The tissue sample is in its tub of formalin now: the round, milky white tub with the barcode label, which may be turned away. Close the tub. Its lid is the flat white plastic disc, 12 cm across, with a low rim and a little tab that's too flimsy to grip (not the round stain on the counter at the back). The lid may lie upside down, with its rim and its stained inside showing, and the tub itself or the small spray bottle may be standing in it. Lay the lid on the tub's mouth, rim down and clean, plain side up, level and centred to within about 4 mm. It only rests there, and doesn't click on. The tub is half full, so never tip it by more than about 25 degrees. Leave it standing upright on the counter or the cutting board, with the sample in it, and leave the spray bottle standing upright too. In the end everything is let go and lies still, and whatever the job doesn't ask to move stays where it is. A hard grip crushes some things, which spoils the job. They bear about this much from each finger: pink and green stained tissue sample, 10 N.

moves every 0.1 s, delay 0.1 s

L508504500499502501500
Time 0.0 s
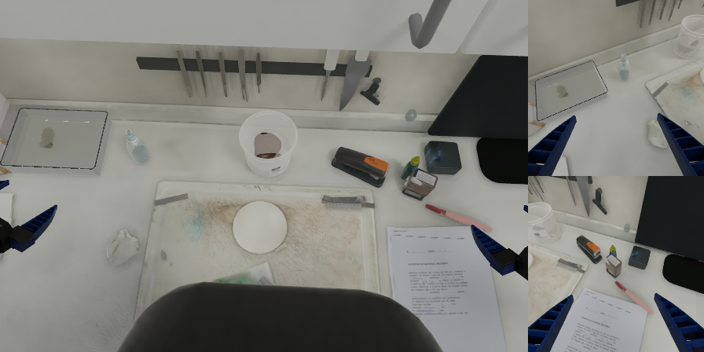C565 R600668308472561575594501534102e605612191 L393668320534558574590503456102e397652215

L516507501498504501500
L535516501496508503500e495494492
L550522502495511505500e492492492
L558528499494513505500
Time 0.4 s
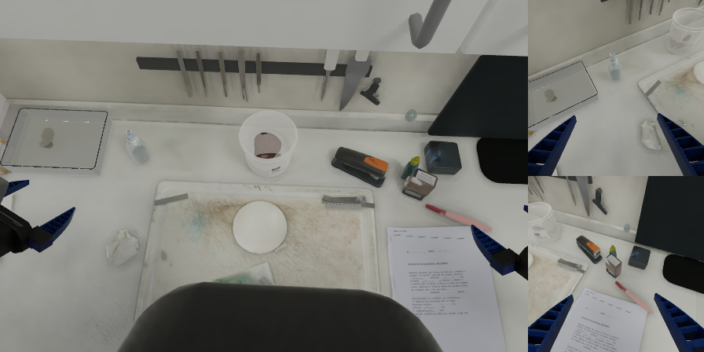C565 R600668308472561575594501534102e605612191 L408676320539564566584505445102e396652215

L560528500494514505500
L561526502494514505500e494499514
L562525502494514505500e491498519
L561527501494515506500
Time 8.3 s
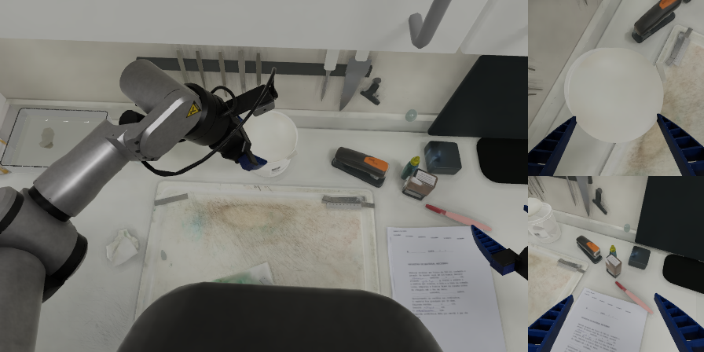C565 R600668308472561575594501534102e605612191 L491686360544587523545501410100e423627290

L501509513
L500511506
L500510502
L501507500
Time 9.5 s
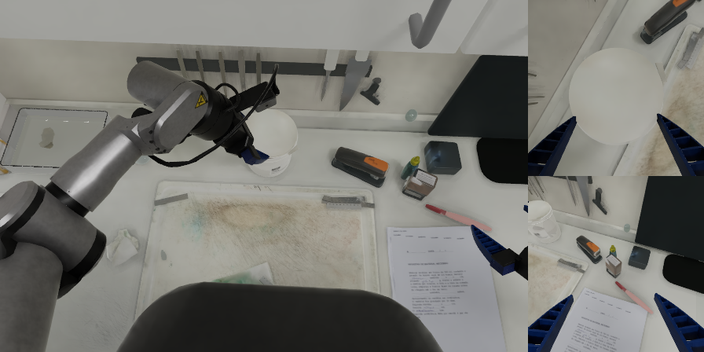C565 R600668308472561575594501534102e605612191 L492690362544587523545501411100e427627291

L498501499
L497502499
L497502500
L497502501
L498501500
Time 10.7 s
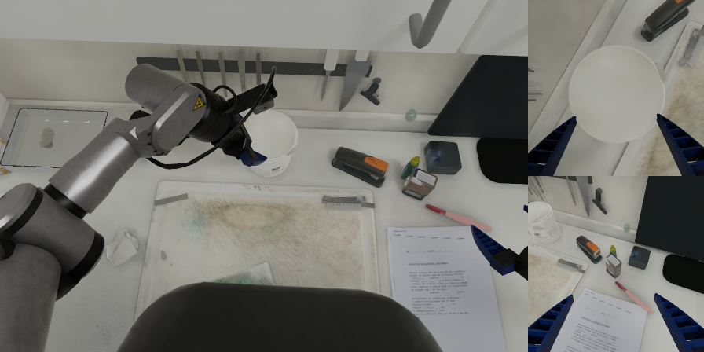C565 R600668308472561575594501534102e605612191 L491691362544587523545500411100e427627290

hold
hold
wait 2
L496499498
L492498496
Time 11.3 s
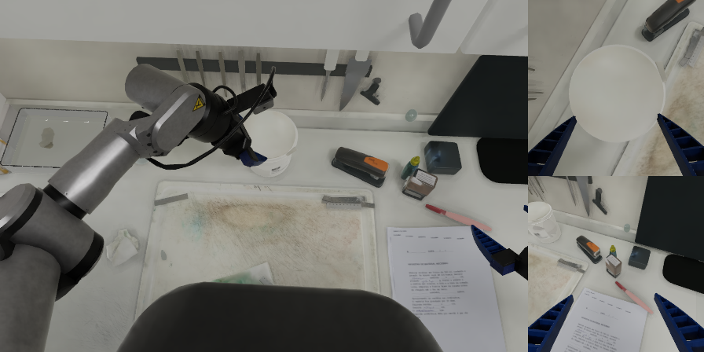C565 R600668308472561575594501534102e605612191 L490691362544587523545501411101e425627290

L487491493
L484483491
L480474489
L478469487
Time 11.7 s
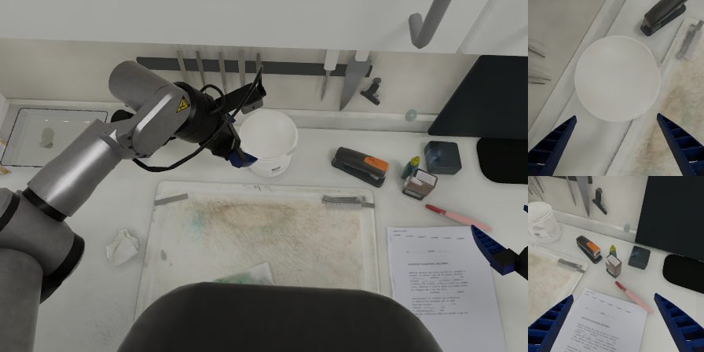C565 R600668308472561575594501534102e605612191 L483685358544587523546501411101e418627288

L482473490
L487480492
L493490495
L498497499e494494500
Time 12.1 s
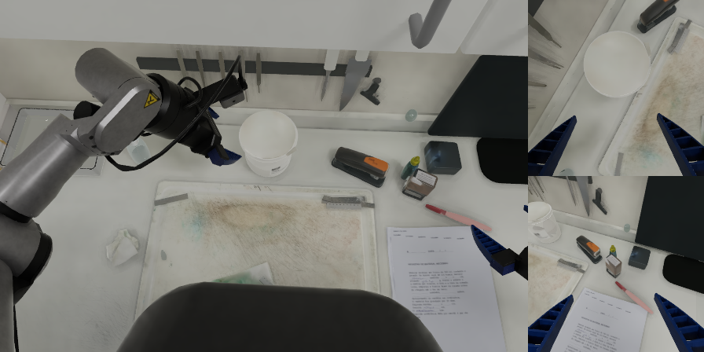C565 R600668308472561575594501534102e605612191 L477677355544587523546501411101e410624287

Le496495500
hold
hold
hold
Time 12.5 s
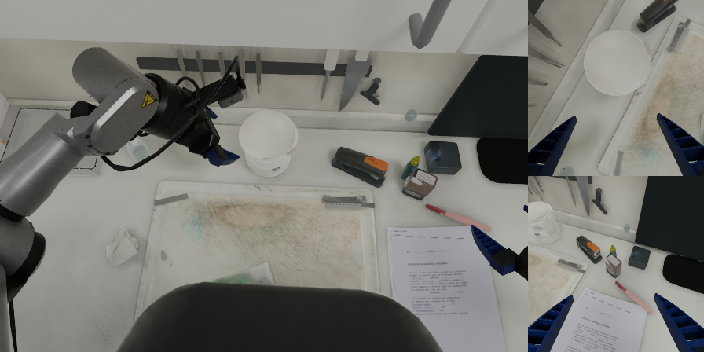C565 R600668308472561575594501534102e605612191 L477677355544587523546501411101e409623287

hold
hold
hold
hold
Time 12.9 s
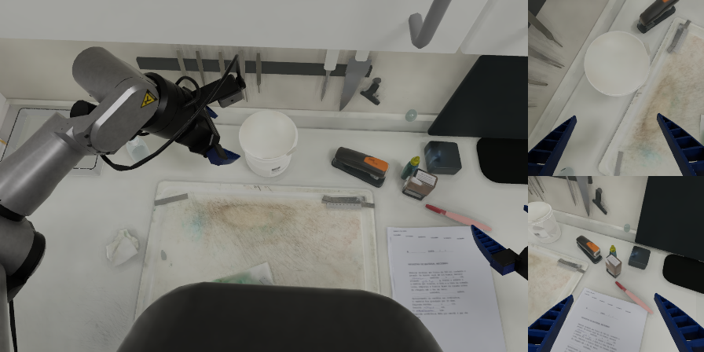C565 R600668308472561575594501534102e605612191 L477677355544587523546501411101e409623287

hold
hold
hold
hold
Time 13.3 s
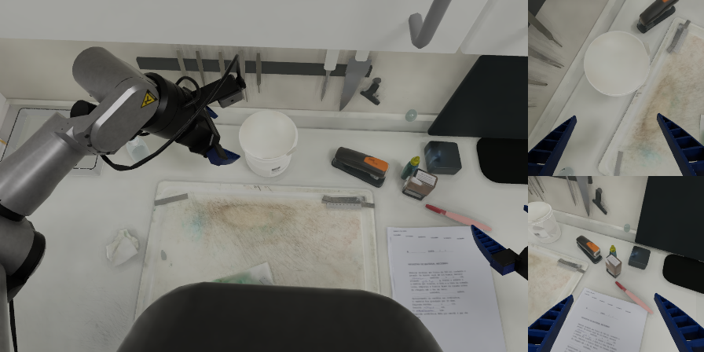C565 R600668308472561575594501534102e605612191 L477677355544587523546501411101e409623287

hold
hold
hold
hold
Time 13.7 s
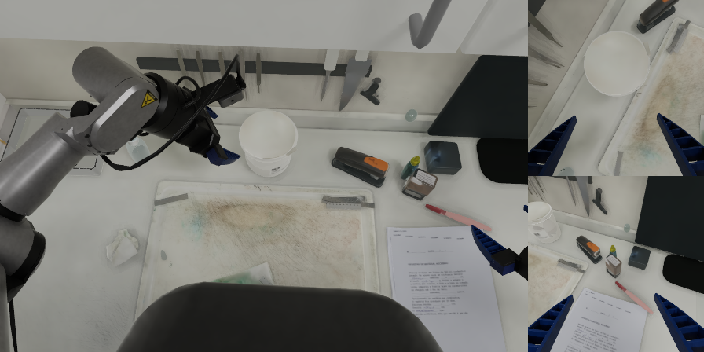C565 R600668308472561575594501534102e605612191 L477677355544587523546501411101e409623287

done
